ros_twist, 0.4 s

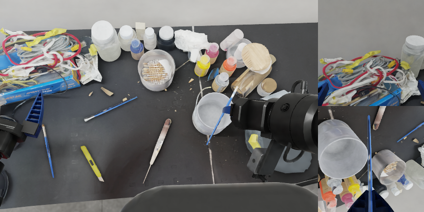R 289 -137 219, 28 41 -87, 2 90 43, 4. L 346 316 206, 93 -26 -25, -27 -96 1, 102. Camera 141 14 885, 23 -1 -97, -3 -100 0

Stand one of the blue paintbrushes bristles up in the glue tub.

right_twist: {linear: {x: 0.061, y: 0.007, z: 0.024}, angular: {x: -0.10, y: -0.50, z: 0.48}}
right_gripper: {position: 0.000}
left_twist: {linear: {x: -0.001, y: -0.001, z: -0.003}, angular: {x: 0.01, y: 0.01, z: -0.01}}
left_gripper: {position: 0.102}
